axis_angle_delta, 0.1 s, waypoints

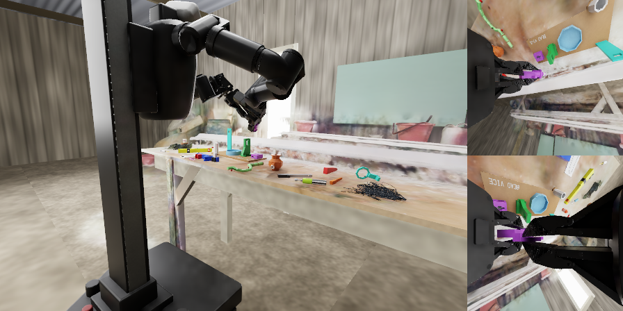R 515 -97 175, 70 51 -49, 68 -30 67, 26. L 474 -96 234, 53 -42 -73, 68 -30 67, 8. Camera -577 -840 258, 76 62 -18, 63 -77 0

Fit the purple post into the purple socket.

right position: 0.0 0.0 0.0; rotation: -0.13 0.01 -0.99 0.5; gripper: 1.2
left position: 0.0 0.0 0.0; rotation: 0.84 0.18 -0.51 0.1; gripper: 2.8
